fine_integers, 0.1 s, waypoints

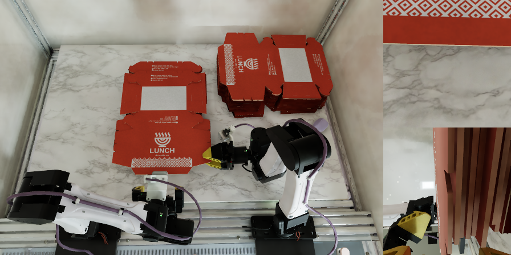R 211 -64 83, -4 99 -10, 0 -10 -100, 38. L 99 83 104, 74 0 -67, 0 -100 0, 93. Camera -136 0 967, 46 -1 -89, 0 -100 2
21074,-6366,8275,-16700,-347,311,3753,9915,8339,10420,28680,42,12755,9300

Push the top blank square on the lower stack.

21058,-8358,8166,-16869,-14,275,3824,9880,8352,10428,28768,109,12685,9300
